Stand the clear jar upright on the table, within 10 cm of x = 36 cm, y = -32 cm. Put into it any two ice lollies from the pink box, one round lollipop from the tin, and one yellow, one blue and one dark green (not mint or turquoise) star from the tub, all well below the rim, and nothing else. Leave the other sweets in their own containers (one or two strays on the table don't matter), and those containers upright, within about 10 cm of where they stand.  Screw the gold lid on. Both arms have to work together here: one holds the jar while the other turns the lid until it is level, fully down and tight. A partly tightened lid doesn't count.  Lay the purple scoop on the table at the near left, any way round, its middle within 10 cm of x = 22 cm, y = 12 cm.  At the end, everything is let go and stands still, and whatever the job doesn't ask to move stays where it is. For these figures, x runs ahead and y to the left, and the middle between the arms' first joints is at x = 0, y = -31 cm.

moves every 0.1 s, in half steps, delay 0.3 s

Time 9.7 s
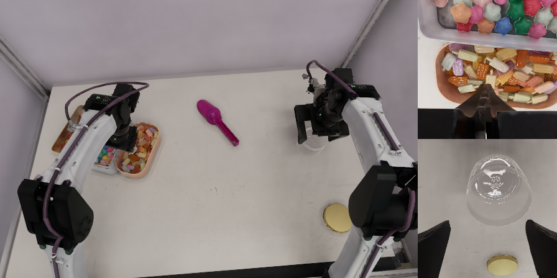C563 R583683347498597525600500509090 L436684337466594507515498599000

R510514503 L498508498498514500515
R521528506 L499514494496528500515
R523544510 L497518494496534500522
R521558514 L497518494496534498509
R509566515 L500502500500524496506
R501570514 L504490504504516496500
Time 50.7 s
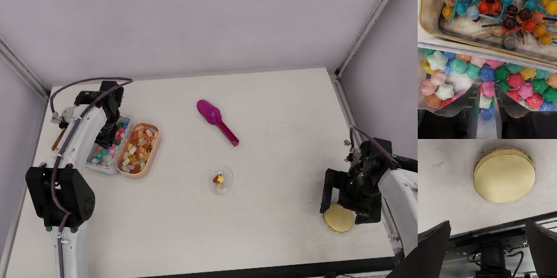C563 R593688289500600500595500468089 L411691346443582502505501600018

L504498502
L498510504
L491524505
L489540505
L489548509
L487548513
L487548513
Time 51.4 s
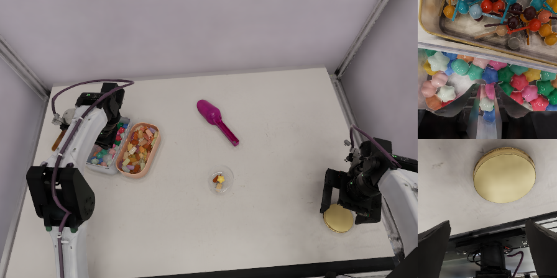C563 R593688289500600500595500468089 L411693345443582501505502600018

L487546509
L487546509
L487544509500498498508
L485542507498498498508
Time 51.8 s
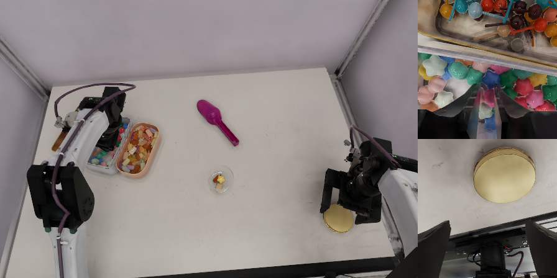C563 R593688289500600500595500468089 L411696345442582502506501600017

L485544507498498498515
L486536503498498498510
L490522501498498498507
L492522503
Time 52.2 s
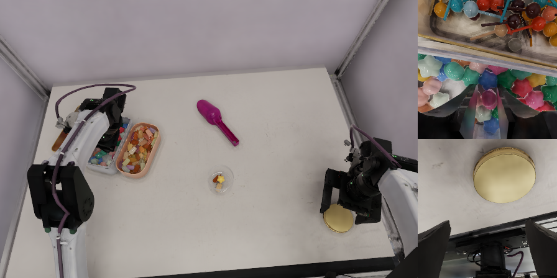C563 R593688289500600500595500468089 L410699346442582503506501600027

L492522503500498496492
L492522503500498496492
L492522501500498496494
L492522495
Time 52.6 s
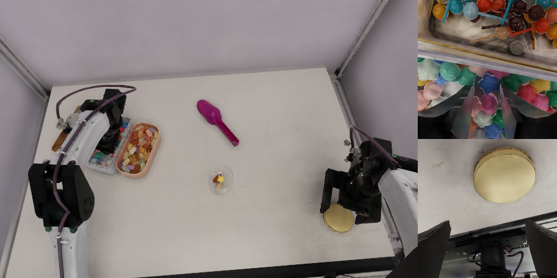C563 R593688289500600500595500468089 L410698346442581503506501600032

L492522495
L492522495
L492522495
L492522495
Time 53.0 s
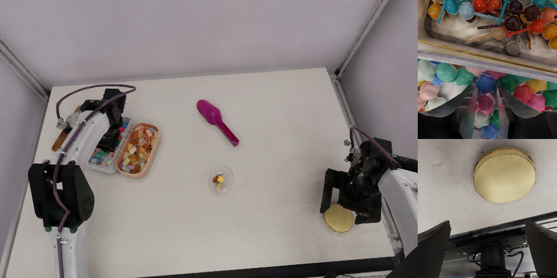C563 R593688289500600500595500468089 L410699347442581504506500600025

L492522495
L492522495
L492522495
L492522495
L492522495
L492522495
L492522495
L492522495496498496476
L492522495496498496476
L495516491494498495482
L495516491496498496482
L499492492496498496482
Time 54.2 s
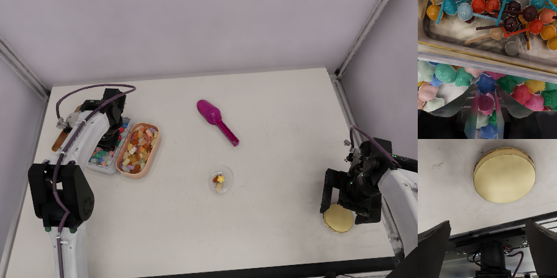C563 R593688289500600500595500468089 L410698347442581505507499600020

L503468492496498496490
L505438492498498496490
L507408495504498496490
L508374497512498499490
L510352497518500500490
L512348499522500500490
L512348501524500500490
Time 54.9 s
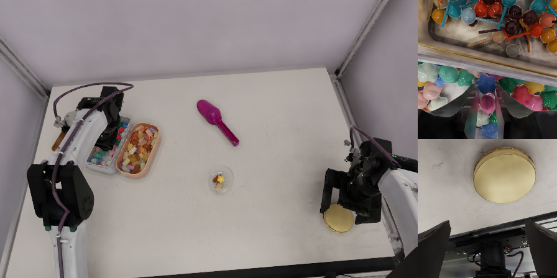C563 R593688289500600500595500468089 L409696347443582503506501600020

L512366501524500500490
L510390501520500500490
L510410497516500502490
L510420499514500501490
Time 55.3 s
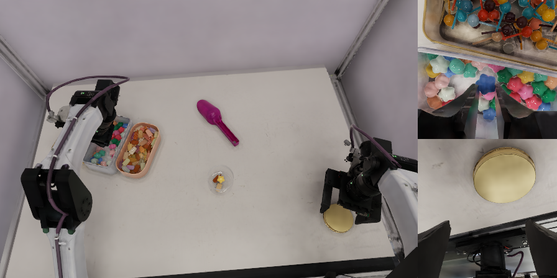C563 R593688289500600500595500468089 L409686347443582505505497600020

L510420499514500501490
L510420501516500502490
L510424503516500502490
L506436501514500501490
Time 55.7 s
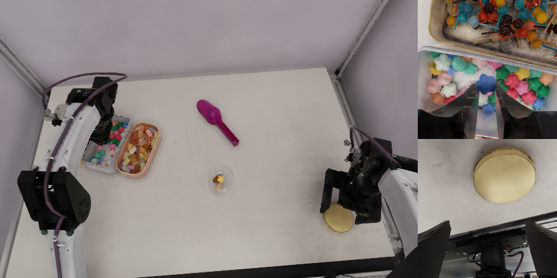C563 R593688289500600500595500468089 L409685346443582505505497600020

L506458503510500501490
L502488500
L498510500
L496518500
